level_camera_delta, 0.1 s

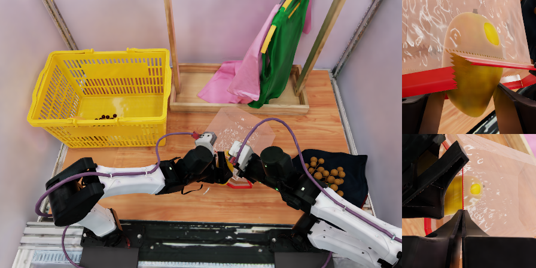R 102 804 366, -66 47 59, 49 -32 81, 1. L 61 873 365, 63 58 51, 77 -53 -35, 60. Camera 971, -1 86 51, 100 1 0

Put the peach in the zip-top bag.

R499500498499498501499 L499500501500499500489
